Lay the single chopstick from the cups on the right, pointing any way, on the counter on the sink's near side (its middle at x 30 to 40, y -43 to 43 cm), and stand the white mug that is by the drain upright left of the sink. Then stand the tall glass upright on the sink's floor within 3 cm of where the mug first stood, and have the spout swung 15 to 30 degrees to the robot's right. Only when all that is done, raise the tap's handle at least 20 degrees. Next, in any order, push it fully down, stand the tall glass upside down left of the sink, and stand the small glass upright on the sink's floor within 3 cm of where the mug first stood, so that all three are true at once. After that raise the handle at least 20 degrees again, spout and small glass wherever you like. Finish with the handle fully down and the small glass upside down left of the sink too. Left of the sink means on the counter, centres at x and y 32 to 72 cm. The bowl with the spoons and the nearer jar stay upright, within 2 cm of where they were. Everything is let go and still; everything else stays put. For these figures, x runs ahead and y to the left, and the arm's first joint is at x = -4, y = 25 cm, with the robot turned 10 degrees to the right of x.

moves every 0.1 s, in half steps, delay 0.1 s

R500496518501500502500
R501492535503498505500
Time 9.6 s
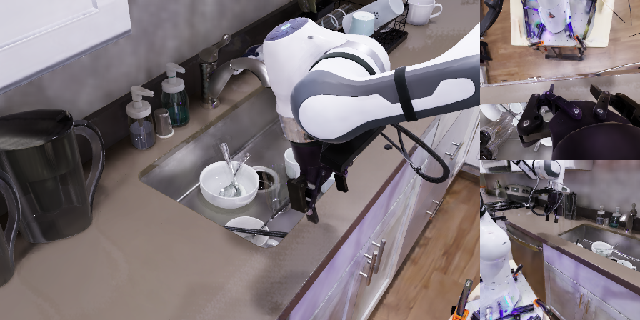C540 R541665412528596492433513427087e623569361

R502482574505496511500
R503474611505494515500
R503462649508494521500
R504454673508492523500
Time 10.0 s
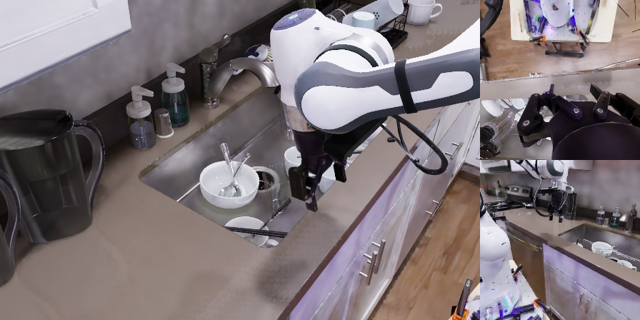C540 R541664421523597494433511427087e623569361

R501450685509490524500
R499452691509490524500
R497454691511488524500
R496454694510488522500
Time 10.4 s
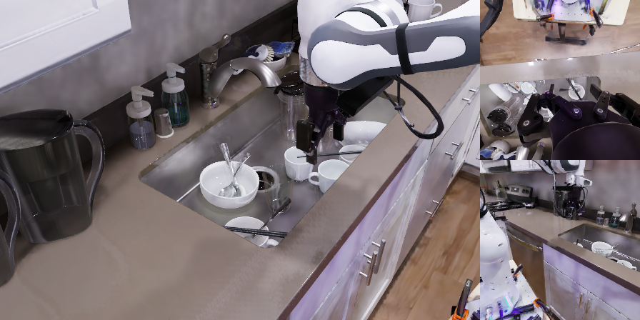C540 R542657447509600499433506426087e622569366

R495454692512488521500
R493454693512488521500
R490458677509490520500
R488462663508490521500
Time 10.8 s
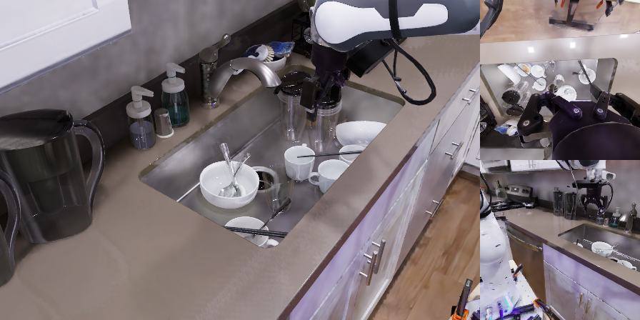C540 R544650474498600506436504423087e617569374

R487468637506492517500
R487472619505492515500
R485478591504492514500
R487480570502494510500
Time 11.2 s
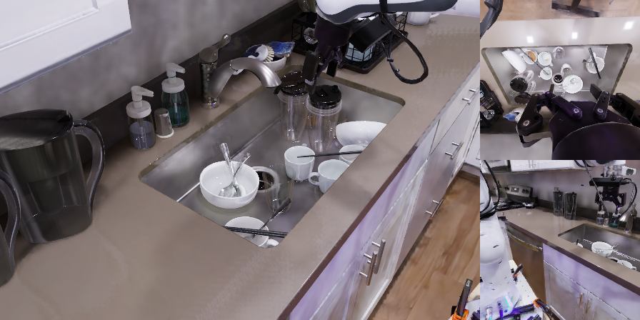C540 R544646492490599509438501422087e613570383

R489486547503494507500
R490488531503496505500
R491490519
R492492515
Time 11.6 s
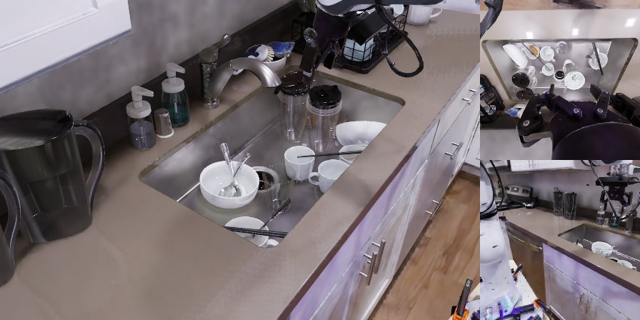C540 R543645498488599510439501421087e611571386

R493492514
R493492514
R497494512
R498498510
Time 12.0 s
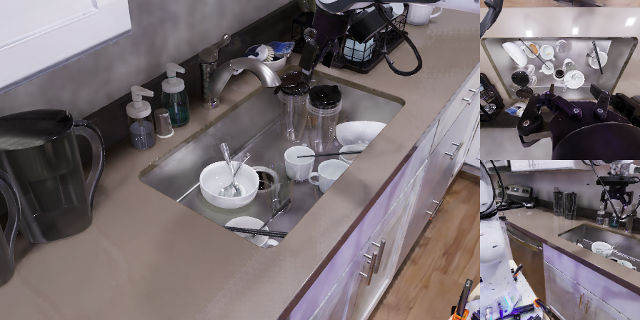C540 R542644499486598511440500420087e610571387

R500500504
hold
hold
hold
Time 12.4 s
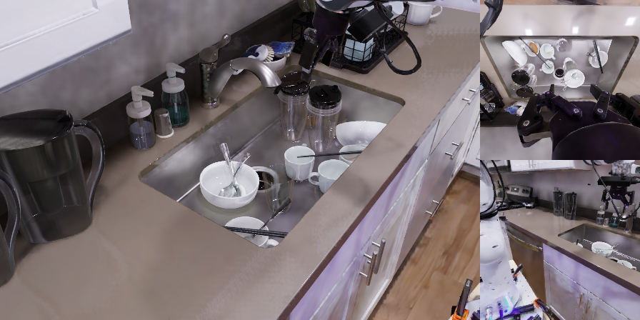C540 R542644500486598511440500420087e610572388

hold
R508514507499498498500
R516528515499496498500
R531560529500490496500
R543588540500488496500
R557622551498480492493
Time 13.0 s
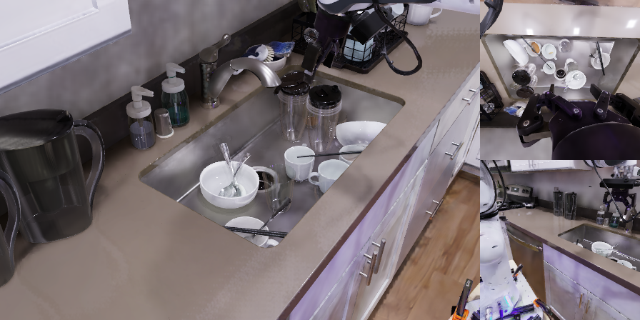C540 R545648503487599510442501418087e609572390

R564644556498474490493
R570652560497466488473
R571652562498460486479
R571644562497452484460
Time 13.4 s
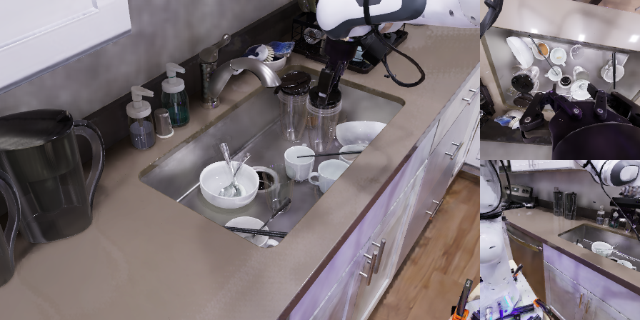C540 R556671513492599507457503410067e605577400

R568636561496446482465
R567626563494444483465
R567620568494444483474
R563614568494452483484
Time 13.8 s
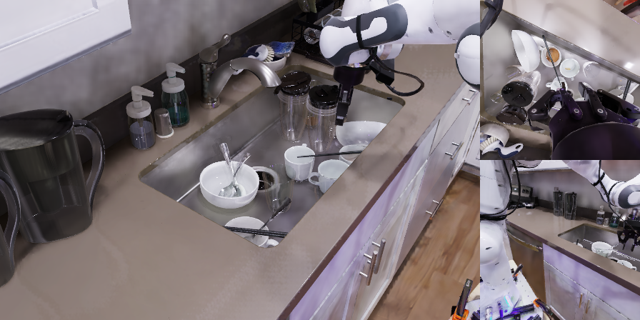C540 R566690520497600503479503402033e602583410

R559608565495458485494
R547594558497468488500
R536582549498474490500
R524560537498482492500
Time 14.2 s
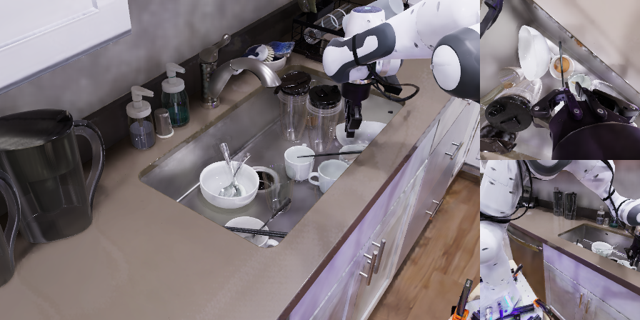C540 R576706528502600500499500400022e600592421

R513542527499488494500
R504520518500492496500
R499506512503494496500
R498498505
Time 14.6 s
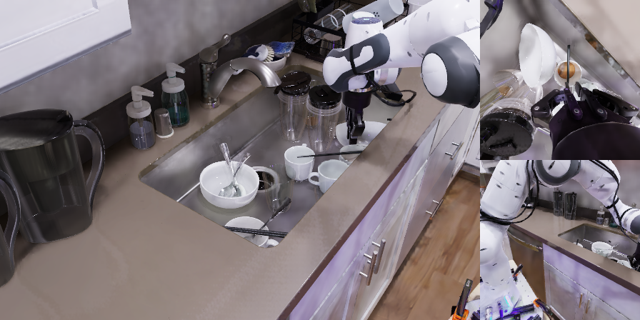C540 R579714532504600499504499400022e599597426

R499496503
R498496501
hold
hold
